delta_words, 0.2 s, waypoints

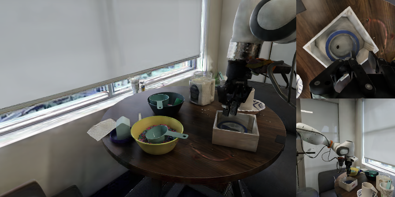R 249 287 530, -16 98 -11, -88 -19 -43, 33. Camera 393, -3 38 92, 100 7 0

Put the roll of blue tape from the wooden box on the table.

R left 10 down 43 near 2 tipaway 1 ccw 2 tipleft 2 open 1
